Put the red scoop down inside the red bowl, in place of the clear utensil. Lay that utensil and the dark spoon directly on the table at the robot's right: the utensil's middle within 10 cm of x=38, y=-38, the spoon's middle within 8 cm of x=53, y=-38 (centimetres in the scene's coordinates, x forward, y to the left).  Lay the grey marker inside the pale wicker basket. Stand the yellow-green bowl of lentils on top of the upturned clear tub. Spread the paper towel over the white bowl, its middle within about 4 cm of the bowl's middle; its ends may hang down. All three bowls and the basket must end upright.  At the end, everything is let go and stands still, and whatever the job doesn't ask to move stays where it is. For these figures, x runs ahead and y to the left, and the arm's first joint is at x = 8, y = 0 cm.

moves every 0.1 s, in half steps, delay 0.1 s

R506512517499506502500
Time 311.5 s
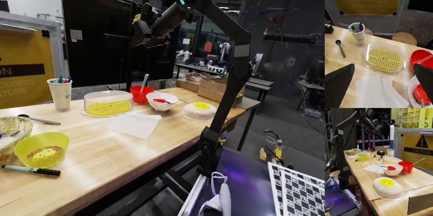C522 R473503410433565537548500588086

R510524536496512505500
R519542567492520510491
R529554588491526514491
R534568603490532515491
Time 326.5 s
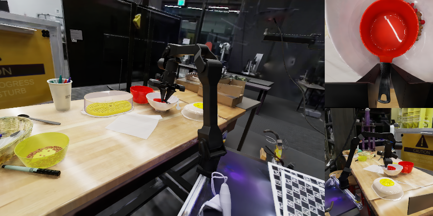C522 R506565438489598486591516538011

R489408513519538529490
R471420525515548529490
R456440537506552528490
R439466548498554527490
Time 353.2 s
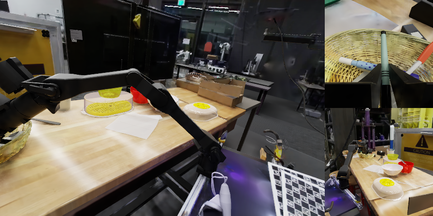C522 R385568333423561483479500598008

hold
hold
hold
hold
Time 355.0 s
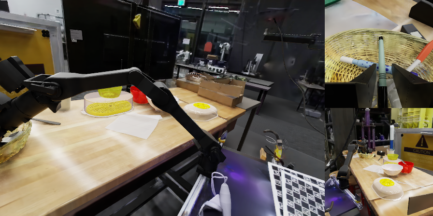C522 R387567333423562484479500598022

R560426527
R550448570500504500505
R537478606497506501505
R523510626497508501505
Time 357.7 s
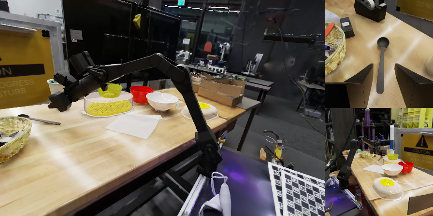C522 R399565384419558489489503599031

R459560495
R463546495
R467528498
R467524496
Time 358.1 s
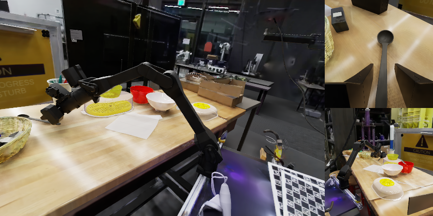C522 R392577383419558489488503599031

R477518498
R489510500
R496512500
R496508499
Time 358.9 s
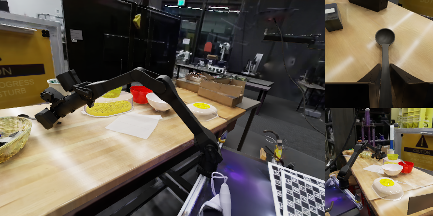C522 R387581383419557489489502599010

R502502501501500498491
R501502498498498499491
hold
hold
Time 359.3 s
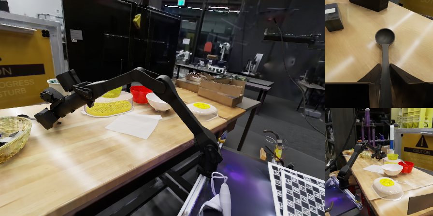C522 R387581383419557489488503599010

hold
hold
R504476500
R509454499
R539420498
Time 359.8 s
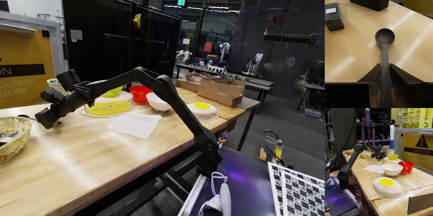C522 R388579382419558488488504599010

R566392495
R589392514501506503491
R598404535502510501491
R600428568502518501491
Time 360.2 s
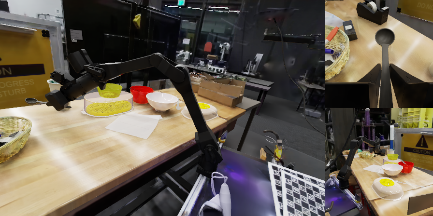C522 R401560384419558490490503599010

R598442586502522501491
R593458604502526501491
R591466609502526501491
R591472611502526501491
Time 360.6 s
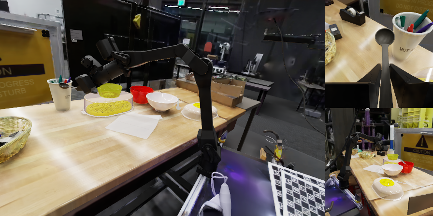C522 R420549402418558504506502600010

R590476613502526501491
R590482613502526501491
R589484610502526501491
R590488613502528501491
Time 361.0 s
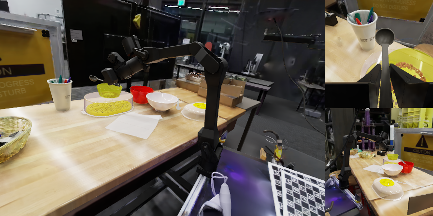C522 R438545425421558519524501597010

R592490614502528501491
R591494611502526501491
R592496614502524501491
R590496613502526501491
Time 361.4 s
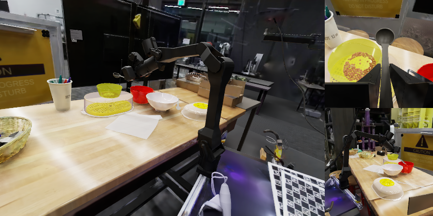C522 R456544448426557535542500591010

R588498612502526501491
R590504613503526499491
R592506614503526499491
R590510613503526499491
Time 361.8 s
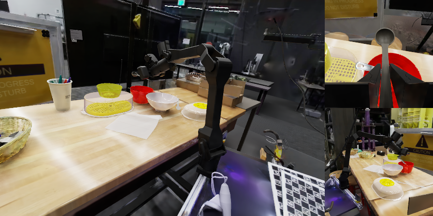C522 R474545472434557548558499581010

R589514610502524501491
R589518610502520501491
R591520611503520499491
R586532607503520499491
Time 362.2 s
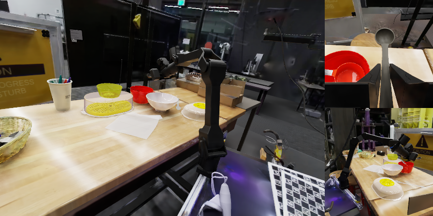C522 R493549494443558559571498571010

R583544604503522499491
R559578576502514501491
R537600548502508501491
R512598519
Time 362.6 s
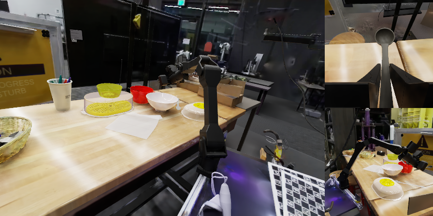C522 R507562512451557566579497561010

R504580506
R500548500
R500532500
R497518501
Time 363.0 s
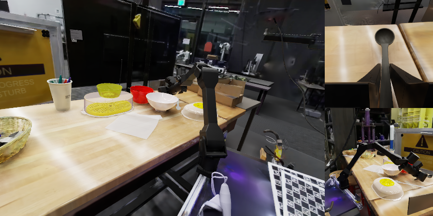C522 R508578513451558566579498561010

R500518500
R500512500
hold
hold
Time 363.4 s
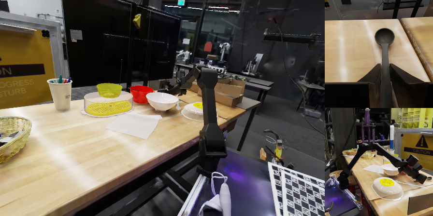C522 R508581512451558566579498561010

R498494499
R498494499
R497496501
R501496503
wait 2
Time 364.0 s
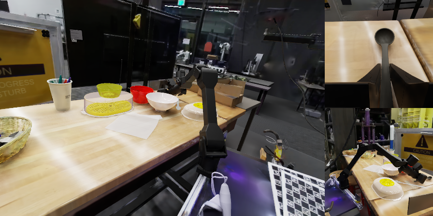C522 R508581513451557566579497561010

hold
R498500499500500500517
R498498499500500500517
R500500500500500500516
hold
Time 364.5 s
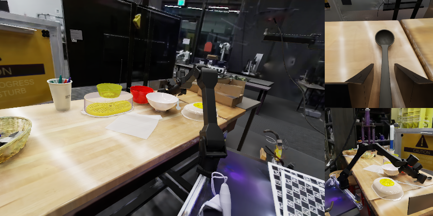C522 R508581512451557566579497561028

hold
hold
hold
R505482491
R511466483
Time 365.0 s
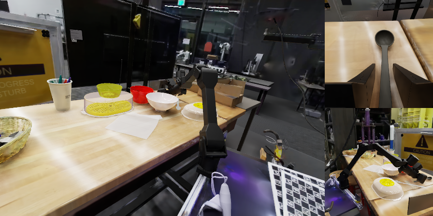C522 R508580512451557566579497561025

R501426496
R489396511
R475396482495496492500
R471412446487492482500
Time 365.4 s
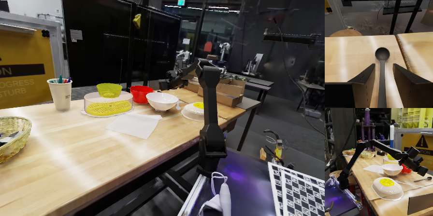C522 R508565512451558566579497561025

R465444406482488474500
R469462384479488471500
R467482372480484467500
R467484372481480465500
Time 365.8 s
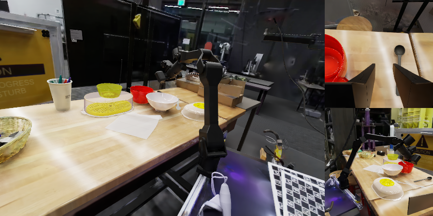C522 R501553493458573554572491569025

R467490372484476464505
R467492372486474465505
R467498372486470465505
R468502370483466459500
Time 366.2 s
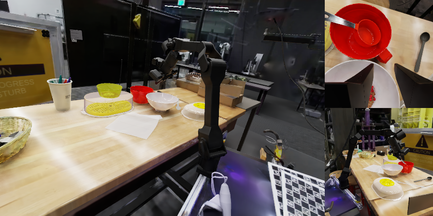C522 R494551467470587538555483582030

R468504375487464461500
R471504380491460462500
R470512386493458463500
R471510389494458464500
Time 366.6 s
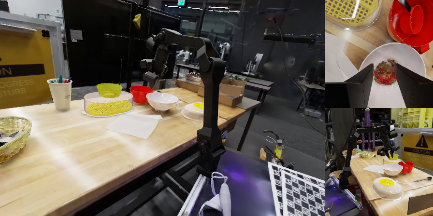C522 R488551442486596524526480594031

R474510400496464471500
R478510412497468475500
R487508444498478482500
R493506463498484489500
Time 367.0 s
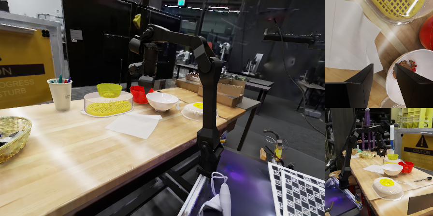C522 R483552423500598520498480598031

R497504486500494496500
R498502495
hold
hold
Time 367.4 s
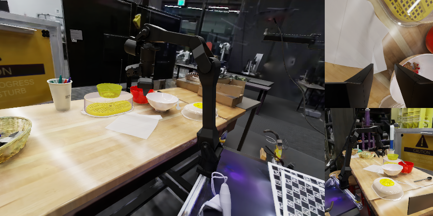C522 R483553420502598520492480598031

hold
R502520505498494493500
R504538512499488487500
R504564519498478478500
R502580522497472473500
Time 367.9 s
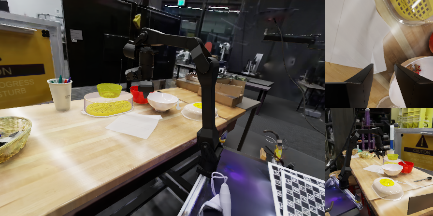C522 R483558421507598519486482597031

R505576521497476475500
R504564519497480480500
R504550512500490489500
R505546510
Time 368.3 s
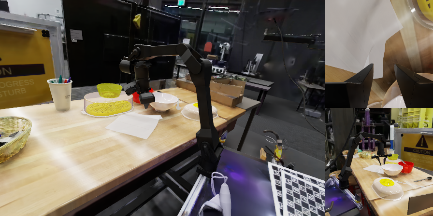C522 R485572425519596519468488594031

R505538510
R503536508
R502526505
R501518503
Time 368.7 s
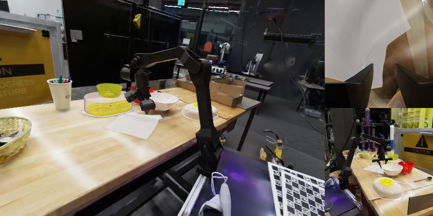C522 R486580426519596519468487594031

R501512503
R500512500
R500512500498500499493
R500512500498500499493
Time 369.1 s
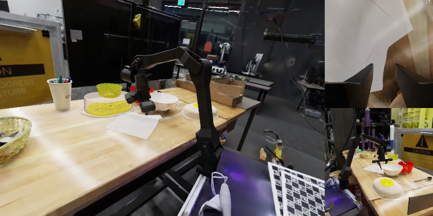C522 R486581426518596520468487594030

R501510498499500497472
R500512500499500497481
R503510499498500499489
R503506499497502501494
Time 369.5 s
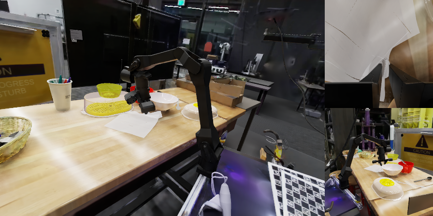C522 R486581427519596521467486593007

R503506499498500499494
R503504499499500497494
R501506498
R501508498
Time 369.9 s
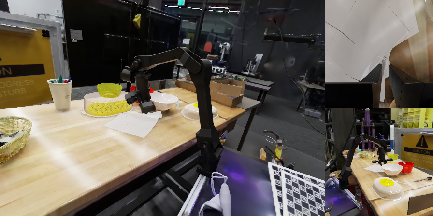C522 R486581427518596521468486594007

R501506498
R501506496
R501506498
R501506498
R503506499
R501506498
R501506496
R501506498
R504488491499506504494
R510468485498514510494
R510458480501528520494
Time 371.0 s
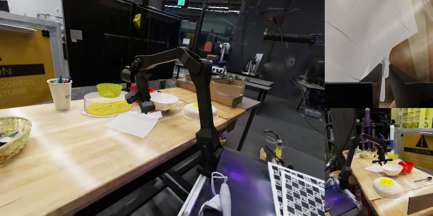C522 R486580426517596520470486595007

R508456479505538527494
R506436483504524523494
R504414489503506514494
R511406515502490511494
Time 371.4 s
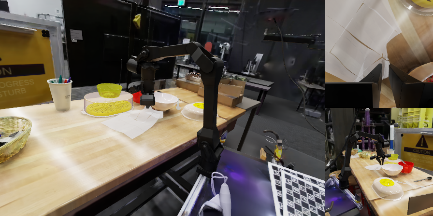C522 R487569423507598520491481598007

R521410540502484511494
R536434569501478513494
R544456581501478513494
R548478587501486509494
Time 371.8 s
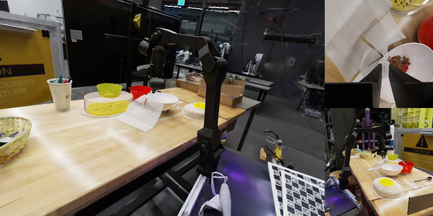C522 R493553432497598520482480596007

R546488582501494503494
R545500579
R546504582
R543510578
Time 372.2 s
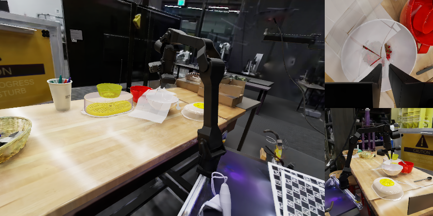C522 R502551449493598520479479596007

R542514576
R533518560
R527518549
R521520540
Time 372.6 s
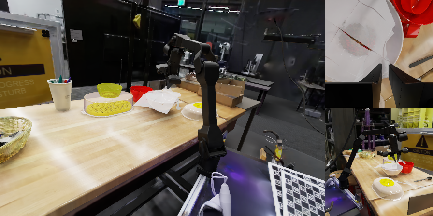C522 R510555463492598519479480596007

R523524541
R519524535
R517518530
R507510515
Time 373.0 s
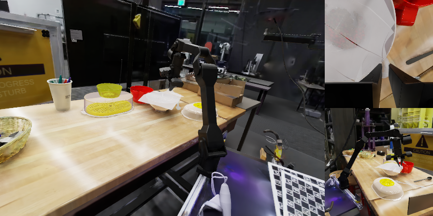C522 R514559470492598518479480596007

R502504505
hold
hold
hold
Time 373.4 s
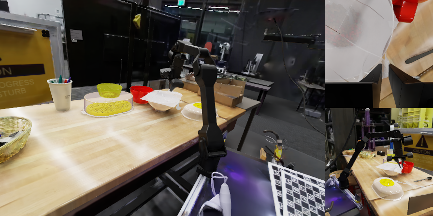C522 R515560471492598518479480596007

hold
hold
hold
hold
hold
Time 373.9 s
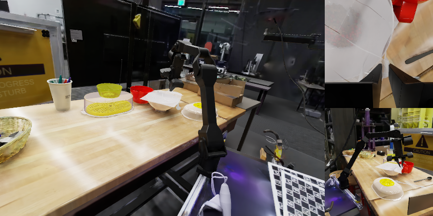C522 R515560471492598518479480596007

hold
hold
hold
hold
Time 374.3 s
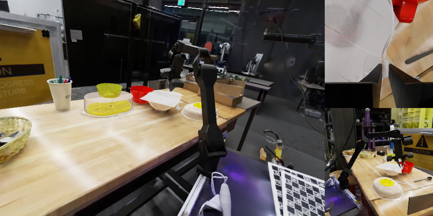C522 R515560471492598518479480596007

hold
R500500500500498500522
R500498500500500500522
R500500500500500500519
hold
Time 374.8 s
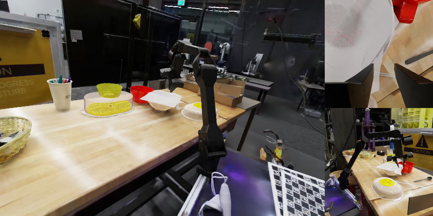C522 R515560471492598518478480596030

R500486500
R500470500
R504446489507500503510
R508430479513500505510
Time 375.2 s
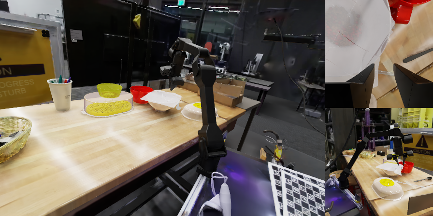C522 R515556471491598519478479595030

R517422455515500506531
R523418434513500505525
R521432433511500504531
R519444445514500503513
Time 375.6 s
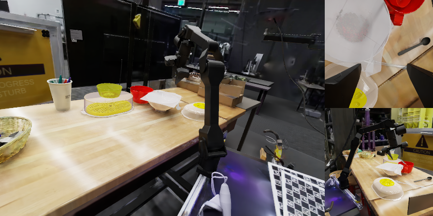C522 R518541462488595528479470593069

R514464463510500502515
R510474474506500502500
R504488489502500501505
R503496497
